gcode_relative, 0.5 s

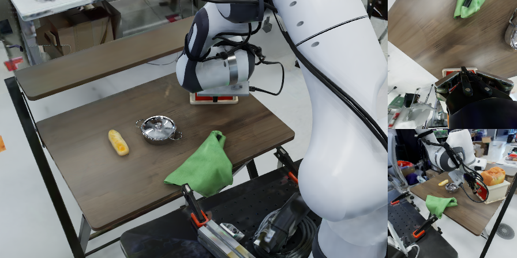R 669 -90 57, 28 -12 -95, 40 92 0, 2. Camera -317 436 954, 67 -31 -68, -42 -91 0

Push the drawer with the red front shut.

G91 G1 X-44.1 Y19.4 Z73.3 A1.1 B3.0 C0.3 S72.2
